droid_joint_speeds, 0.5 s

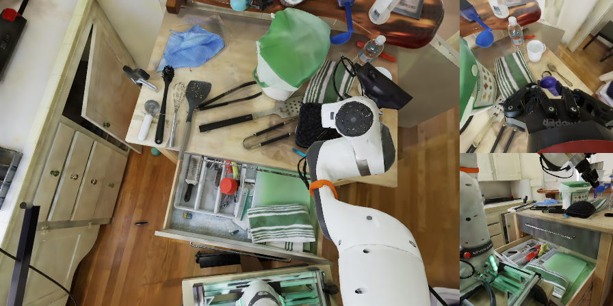R joints -30 7 4 -114 -43 151 -122, 617 -353 201, 35 -54 -77, -80 -59 5, 44. Camera 342 88 914, 23 -2 -97, -9 -100 0

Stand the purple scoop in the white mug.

[-0.15, 0.17, 0.05, 0.22, 0.39, 0.13, -0.31, 0.96]
